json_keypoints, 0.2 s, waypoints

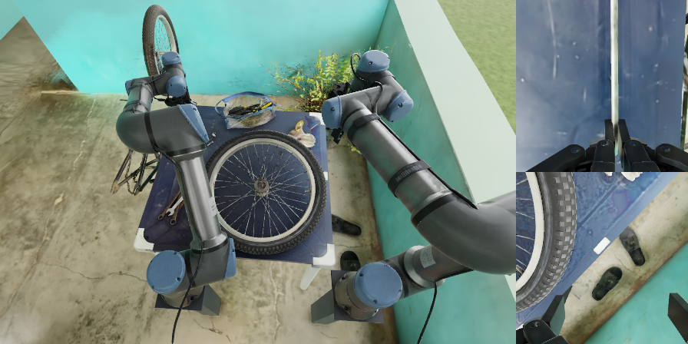R 490 -248 273, 0 0 -100, 69 -73 0, 88. L 764 435 45, -8 1 -100, 3 100 0, 6. Camera -163 22 1049, 53 4 -85, 6 -100 -1
{"right": {"points": [490.8, -247.8, 392.6, 453.4, -208.5, 272.8, 527.2, -286.8, 272.4]}, "left": {"points": [773.3, 433.9, 165.0, 764.0, 447.5, 45.5, 763.1, 422.0, 45.3]}}

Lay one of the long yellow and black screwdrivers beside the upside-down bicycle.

{"right": {"points": [491.2, -247.5, 393.3, 454.2, -208.2, 273.4, 527.2, -286.6, 273.1]}, "left": {"points": [771.6, 433.5, 139.0, 762.6, 444.0, 19.4, 762.0, 424.0, 19.3]}}
